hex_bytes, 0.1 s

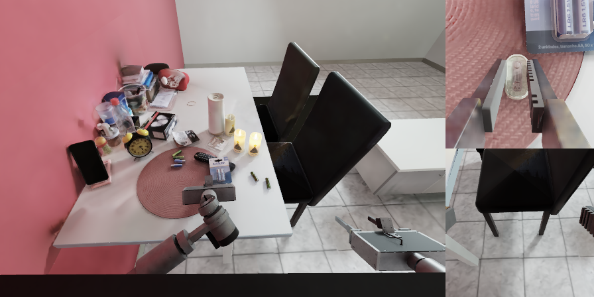R 384 551 252, -3 62 78, 100 2 2, 92. L -56 638 424, -6 75 66, 100 1 9, 15. Base. Camera 674, -1 71 71, 100 1 0

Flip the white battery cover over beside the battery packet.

800800800800800800000800800800800800800E26800800800
